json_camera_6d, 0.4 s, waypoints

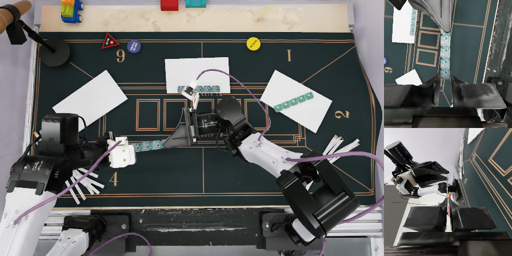R -67 38 672, -99 12 7, 7 6 100, 3. L -185 58 665, 68 -6 73, 15 99 -6, 23. Camera 813, 1 -12 -99
{"right": {"position": [-0.067, 0.038, 0.672], "rotation": [-0.117, -0.991, 0.064, 0.074, 0.055, 0.996], "gripper": 0.003}, "left": {"position": [-0.185, 0.058, 0.665], "rotation": [0.720, -0.148, -0.678, 0.148, 0.987, -0.059], "gripper": 0.023}}

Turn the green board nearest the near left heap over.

{"right": {"position": [-0.067, 0.039, 0.671], "rotation": [-0.121, -0.991, 0.064, 0.072, 0.055, 0.996], "gripper": 0.035}, "left": {"position": [-0.185, 0.058, 0.665], "rotation": [0.720, -0.149, -0.678, 0.148, 0.987, -0.059], "gripper": 0.016}}
